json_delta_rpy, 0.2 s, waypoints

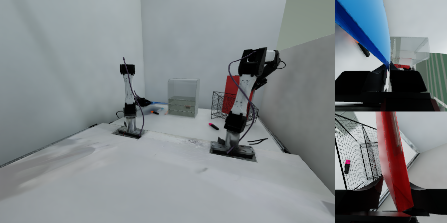R 424 -439 272, 65 41 -64, 66 -72 21, 48. L 356 346 120, 92 -37 -16, 13 -10 99, 5. Camera -700 -224 399, 89 34 -29, 36 -93 0

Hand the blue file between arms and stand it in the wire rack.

{"right": {"position": {"x": 21.4, "y": -17.0, "z": 7.9}, "rotation": {"roll": -2.7, "pitch": -2.6, "yaw": -3.4}, "grip": 0.58}, "left": {"position": {"x": -3.5, "y": -1.3, "z": 52.5}, "rotation": {"roll": 2.7, "pitch": -8.6, "yaw": -2.2}, "grip": 0.00}}
